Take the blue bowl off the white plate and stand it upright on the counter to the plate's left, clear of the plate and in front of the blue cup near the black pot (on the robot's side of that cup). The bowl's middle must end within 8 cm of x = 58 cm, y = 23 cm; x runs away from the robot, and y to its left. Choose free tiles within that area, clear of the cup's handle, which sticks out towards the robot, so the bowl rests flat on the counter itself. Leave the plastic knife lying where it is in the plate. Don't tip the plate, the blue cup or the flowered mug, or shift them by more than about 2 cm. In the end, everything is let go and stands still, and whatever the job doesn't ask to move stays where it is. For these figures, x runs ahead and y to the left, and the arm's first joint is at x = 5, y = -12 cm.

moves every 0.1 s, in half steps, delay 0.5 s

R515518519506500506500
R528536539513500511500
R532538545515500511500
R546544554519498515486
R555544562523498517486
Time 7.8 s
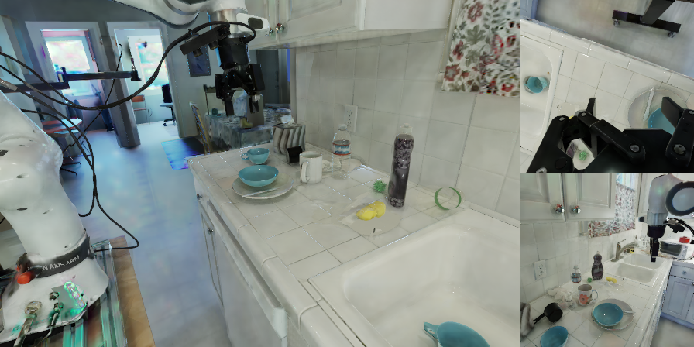C523 R485532417507599485430516570088e373460376

R559546569525496517489
R563550573525496517486
R563552575525496517488
R563552575523498517488
R563554575525498519482
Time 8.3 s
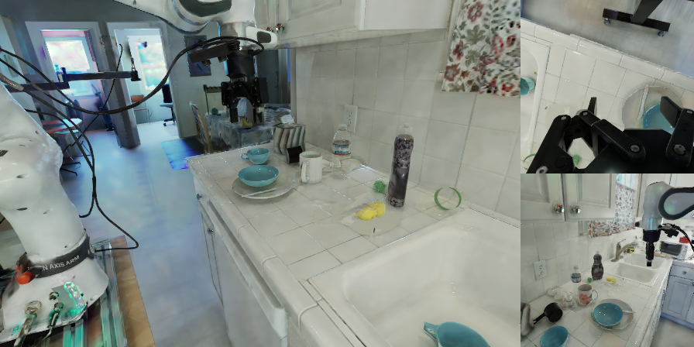C523 R487539422500600490430507571081e378459378

R563554575525498519489
R561554573525496517491
R559556571523496517488
R557558572525496517488
R555556570525498517491
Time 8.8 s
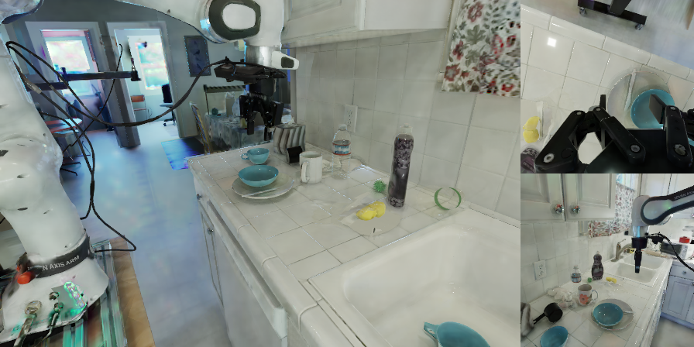C523 R495550433488599505430488570061e393461385

R551560568525498519495
R543556562523498517495
R537550556521496517500
R528540549519496515500
R522518535513496511500
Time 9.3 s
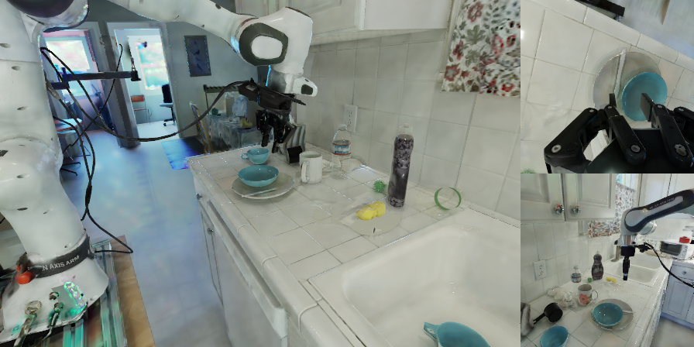C523 R502562446477596518432471567039e408467393

R515512529510496508500
R509508526510496506500
R505508526510498506500
R505508522508498506500
R507508520508498506500
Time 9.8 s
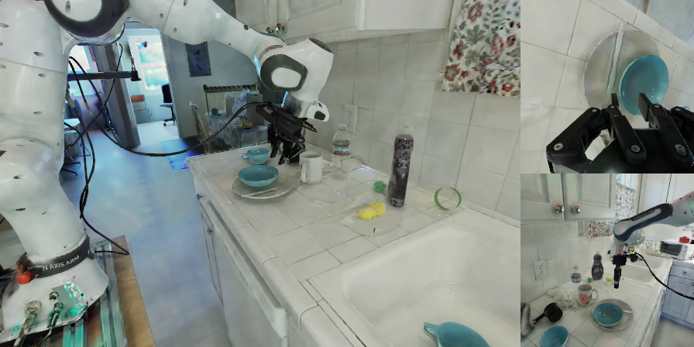C523 R507574455468590529435457563034e420474398

R507508520508498504500
R507508518508498504500
R507508518508498504500
R511504516508498502500
R511498514506498502500
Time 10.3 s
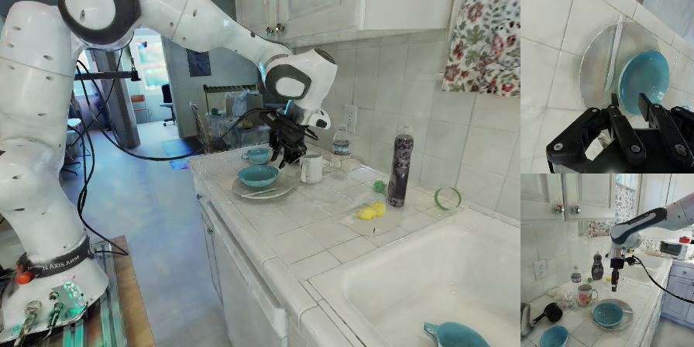C523 R507578458465589531436454562034e424477400

R513494511
R513492511
R513492511
R510492510
R508494508
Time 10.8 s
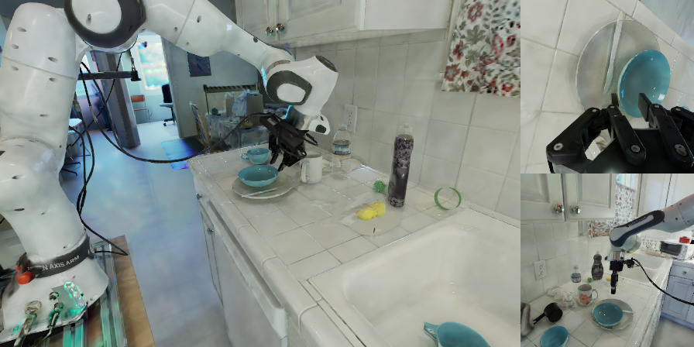C523 R506581460463587532437451560034e425478400

R504496504
hold
hold
hold
hold
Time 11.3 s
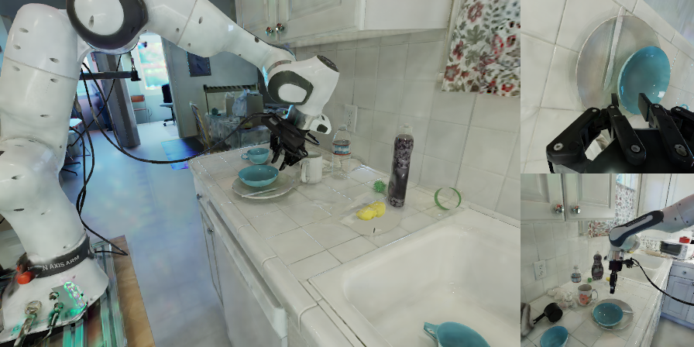C523 R507581461464587533437451560034e426479400

hold
hold
hold
R494520502502500500500
R490540506
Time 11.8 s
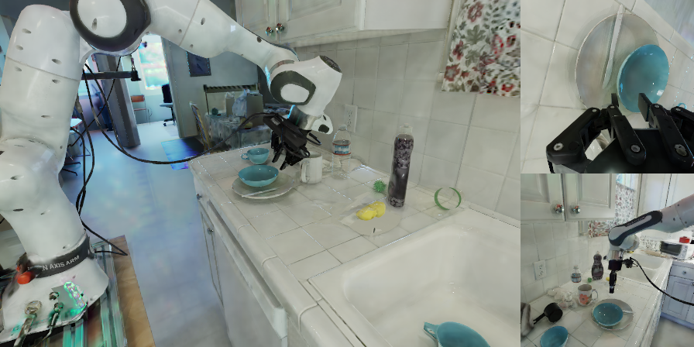C523 R508580461463586534437450559034e427480401

R483560513506502500500
R479572517506502500500
R479572519506502496500
R481566517504502496500
R483554515502502494500
R485544513500504494500
R488534509500504494489
R490528506500504494489
R494522502498502494469
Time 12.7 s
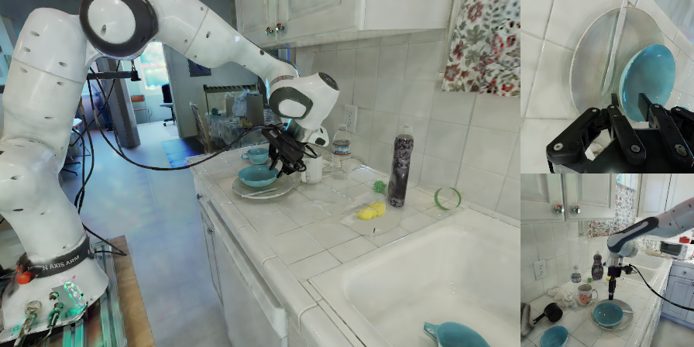C523 R505590464460584537438446556034e429482402

R496516500498502492477
R498514498498502492479
R498512498498502492488
R496512498498502494500
R496510498498502494500
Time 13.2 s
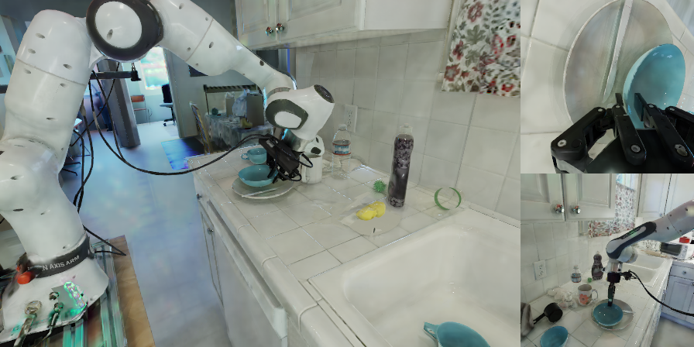C523 R502596467460583538438445556022e430483403

R496506498498502494500
R496506496
R496506496
R496506496
R496506496
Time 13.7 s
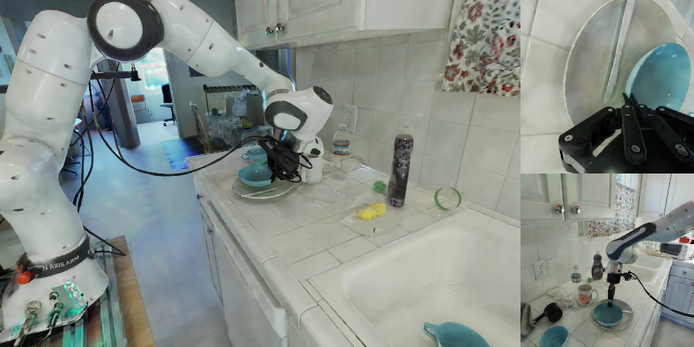C523 R502597467461584538438446556003e430483403

R496496496
R496484496
R496464498
R494444500
R492426508
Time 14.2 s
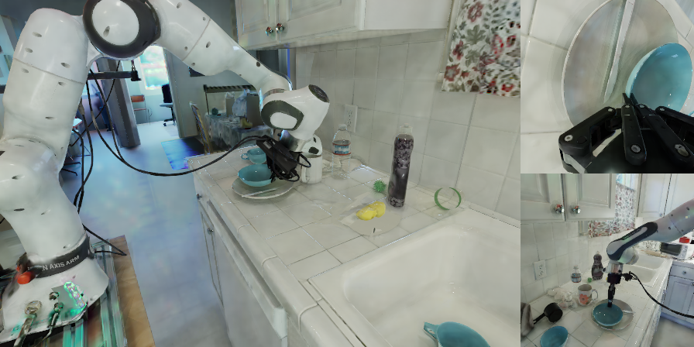C523 R502597467463585538437448557003e429482403

R487414513
R484428509
R484446501498500506497
R488466495496500506497
R492476490496500508497
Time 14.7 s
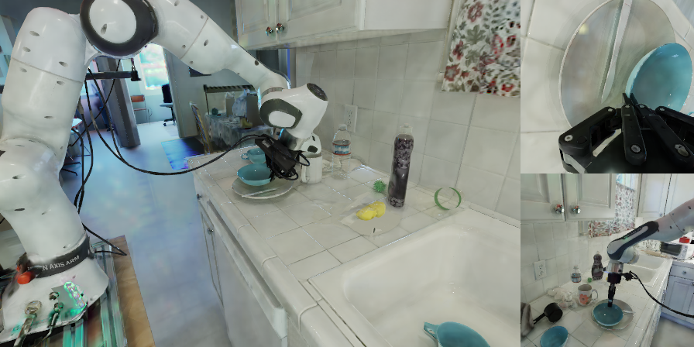C523 R502595468464585538436448557003e427481403

R494478490496500508497
R496476492496500506497
R498476494
R502480496
R504488498
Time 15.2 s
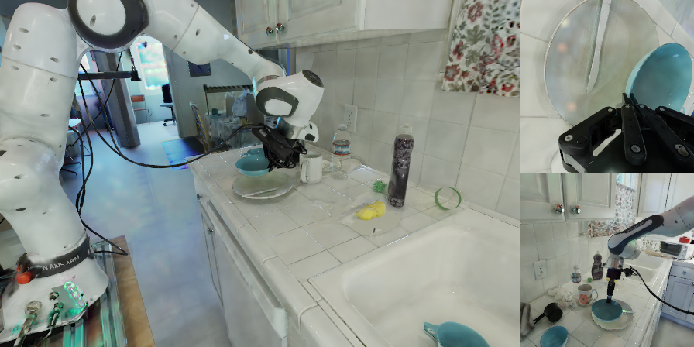C523 R501588470466586539435449556003e424478402

R506496500
R506502500
R504504502
R502506502
R502506504
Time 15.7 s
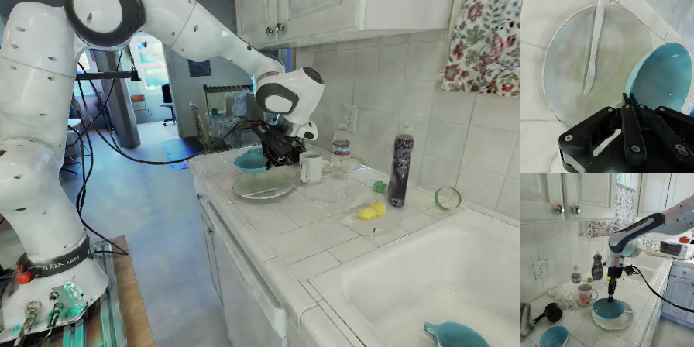C523 R499585469464585538437448557003e423477402

R502506504
R502506504
R502504504
R502502504
hold
hold
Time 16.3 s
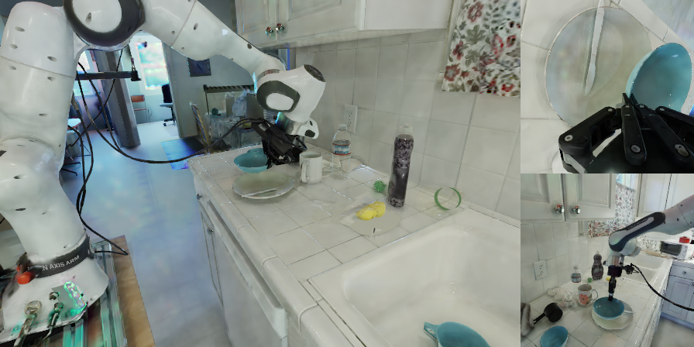C523 R500584469463585537437448557003e423477401

hold
hold
hold
R479498521
R460498544
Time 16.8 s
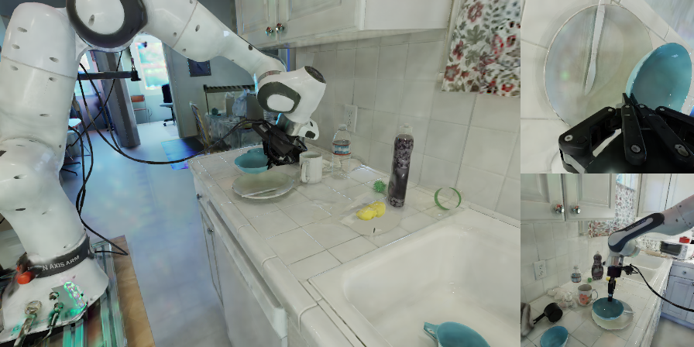C523 R500585469463585537437448557003e424478402

R441498563
R429498571498502498497
R429500567
R427500563498504496497
R427498559498506496497
R427498559498506496497
R427500559498506496497
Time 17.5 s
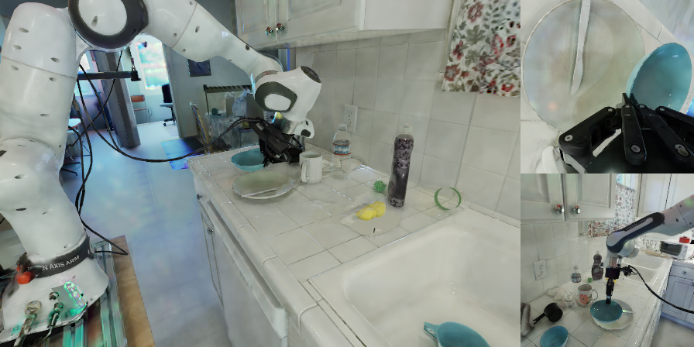C523 R496585475461585536437447556003e423478403

R425502561498506496497
R429504559500508496497
R429508559500508494497
R429510559500508496497
R438510547500506496497
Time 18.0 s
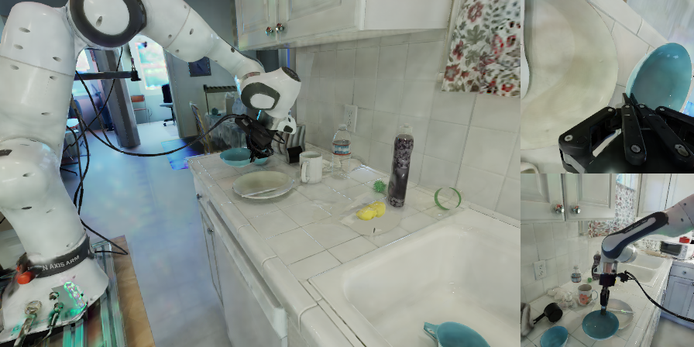C523 R483585490460585534436448557003e419476407

R442520545502506496497
R444530545502508496497
R455548534502508498497
R465560528504508498497
R481562515504508498497
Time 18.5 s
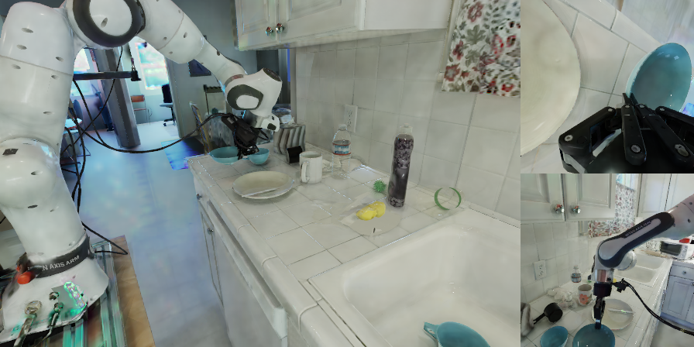C523 R471587503461586532436449558003e416476410

R490560506504506498497
R494546500504504498497
R496534500504504498497
R496520502506504498497
R496510502506504496497
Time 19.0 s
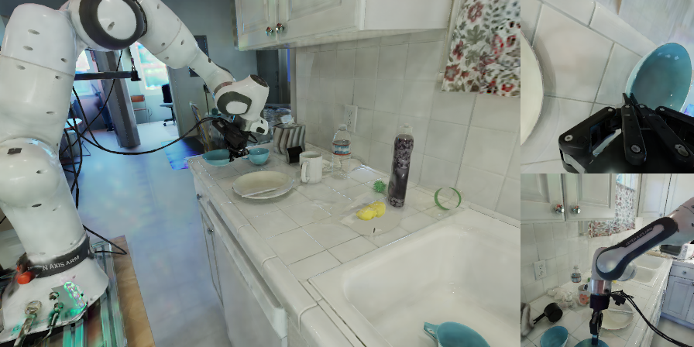C523 R462592510462587532436450558003e415477414

R496510502506502496525
R496510500504502496525
R496510500504502496523
R496510500504502496514
R494508498504502498506
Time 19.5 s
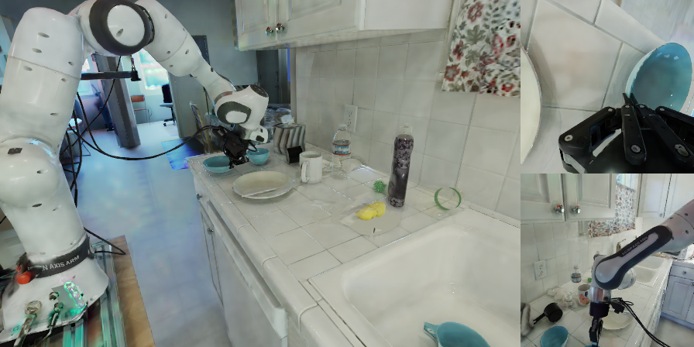C523 R462599511462587532437450560003e417479416

R494506496
R498502494
R500496494
R502494496
R500492496
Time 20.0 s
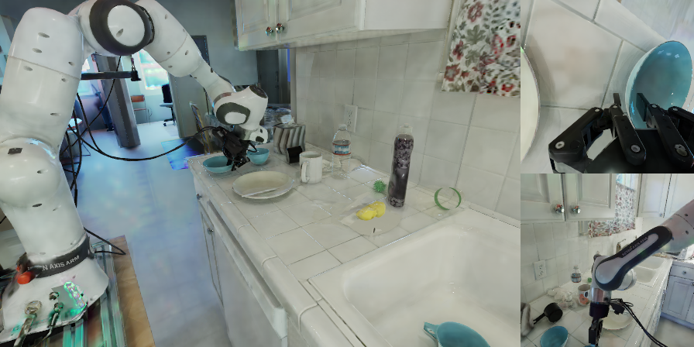C523 R462600511463587533437450559028e416479416

R498494498
R498496498
R506474490
R515452481
R525420473500500500529
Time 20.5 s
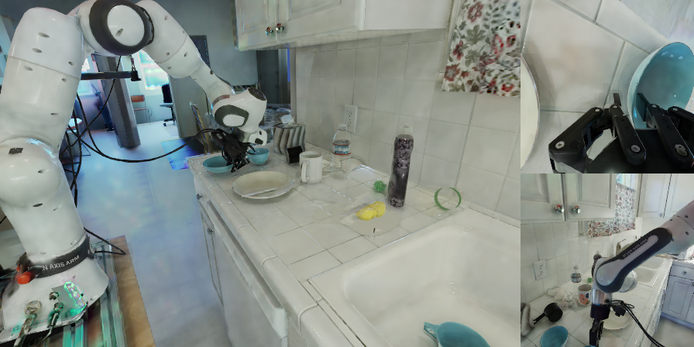C523 R462601511463586534437450559028e416479416

R525396467498498502529
R520384465496498504540
R519384467494498504540
R513420475494498504540
R509458484492498504532
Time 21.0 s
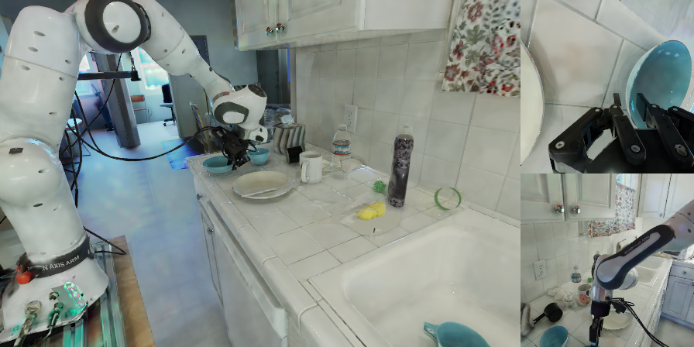C523 R464597510465587535437450559030e415477415

R505490488490498504523
R506506492490498504515
R506508492490500504506
R506508494490500504500
R508506498492500502500
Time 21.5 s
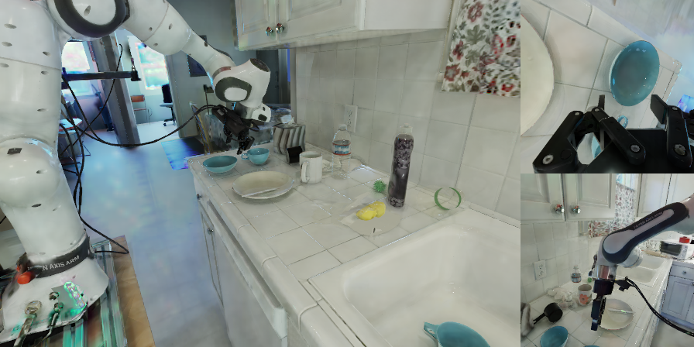C523 R467577507465586538436448557069e409471408

R508504502
R506502506
R504500506
R500500504
hold
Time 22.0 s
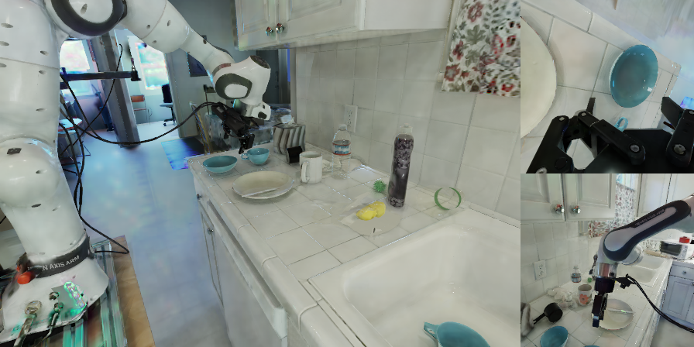C523 R466577505464586535437450559088e409471407

hold
hold
hold
hold
hold
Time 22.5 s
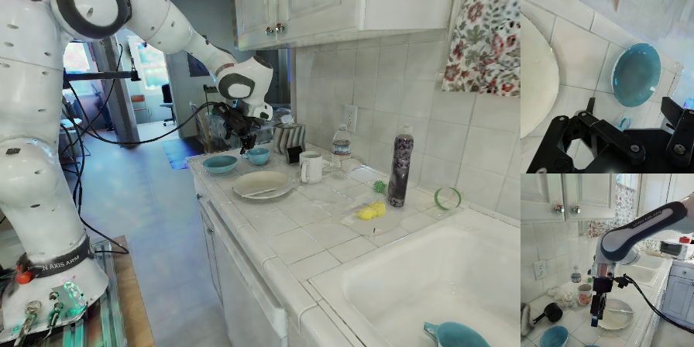C523 R468577505463587534437450560088e411472408

hold
hold
hold
hold
hold
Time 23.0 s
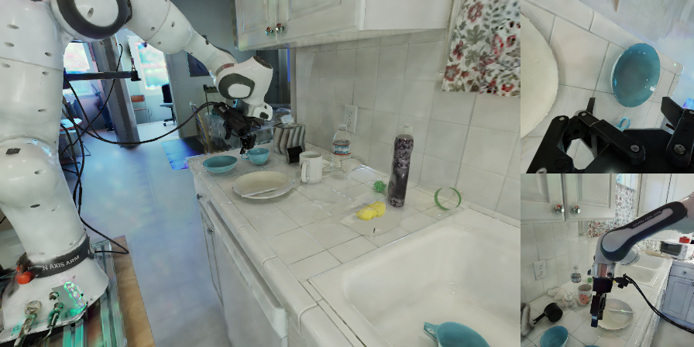C523 R468577505463587534437450559088e411472408

hold
hold
hold
hold
hold
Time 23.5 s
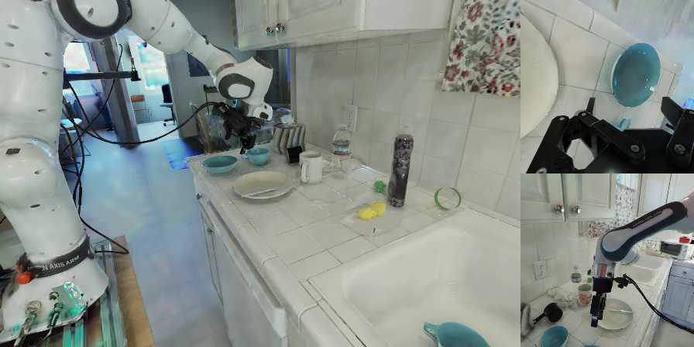C523 R468577505463587534437450559088e411472408

done
